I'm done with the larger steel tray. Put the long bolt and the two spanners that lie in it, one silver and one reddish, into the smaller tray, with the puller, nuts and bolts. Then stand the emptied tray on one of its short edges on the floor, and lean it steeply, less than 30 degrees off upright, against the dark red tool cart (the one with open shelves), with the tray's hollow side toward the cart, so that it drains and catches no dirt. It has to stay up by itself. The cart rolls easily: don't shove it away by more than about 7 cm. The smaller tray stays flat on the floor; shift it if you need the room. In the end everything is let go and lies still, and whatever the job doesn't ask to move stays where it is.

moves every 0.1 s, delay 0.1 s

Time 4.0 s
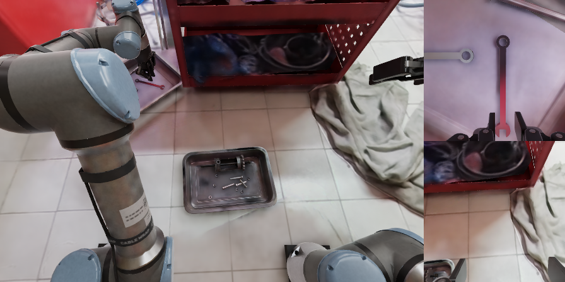C564 R598584329502588548600499496087 L437678420500600500531500595025

L485532505
L490528503
L494522501
L496516500
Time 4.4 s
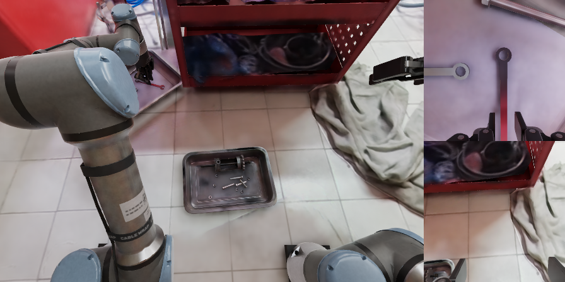C564 R598584329502588548600499496087 L433686421500600500532500595025

L498510500
L499506500
L499503500
hold
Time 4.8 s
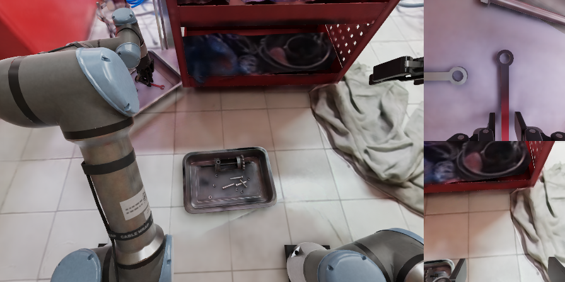C564 R598584329502588548600499496087 L433689421500600500532500595025

hold
hold
hold
L500500500500500500476
L500500500500500500476
